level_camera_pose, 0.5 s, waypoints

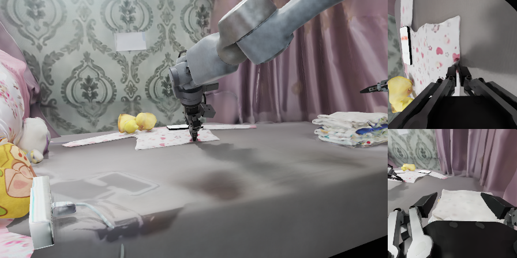R 602 81 1031, -53 30 79, 83 -1 56, 98. L -3 246 1050, 4 84 55, 36 50 -79, 9. Camera 263, 0 20 98, 100 1 0
R651520508447530579583499556098 L499561512504584555536550421009

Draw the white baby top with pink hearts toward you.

L499561511504584555536550421000
